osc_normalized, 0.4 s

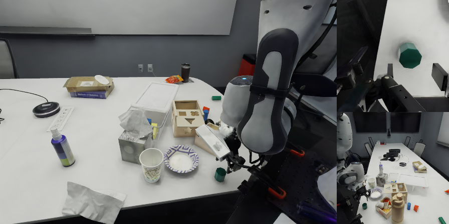R 307 60 86, -4 -4 -100, 92 -39 -3, 60. Camera 172 513 609, 57 -59 -57, -71 -71 3

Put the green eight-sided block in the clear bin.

[-0.010, -0.006, -0.185, 0.004, -0.013, -0.095, -0.37]
